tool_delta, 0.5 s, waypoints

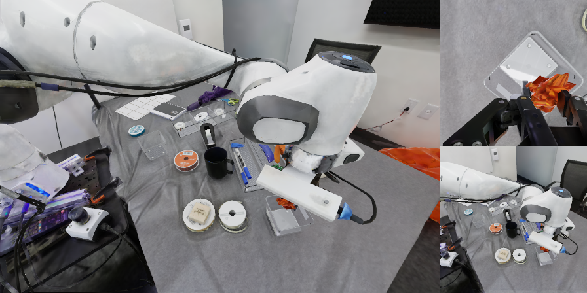R 156 418 233, 0 100 0, -80 0 60, 32. Camera 536, -4 67 74, 100 6 0

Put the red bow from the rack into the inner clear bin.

R500497492500500498468
